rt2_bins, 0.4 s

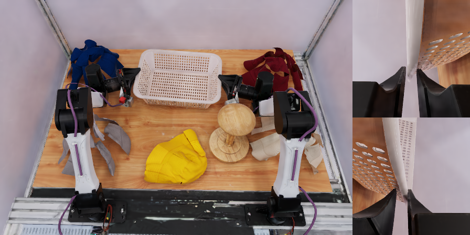R 516 -141 100, 34 94 -7, 4 6 100, 17. L 548 205 104, 34 -94 -6, -3 5 -100, 16. Camera -170 13 951, 51 3 -86, 2 -100 -2

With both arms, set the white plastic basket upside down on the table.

0 128 128 128 127 128 129 255 128 127 128 129 129 127 255
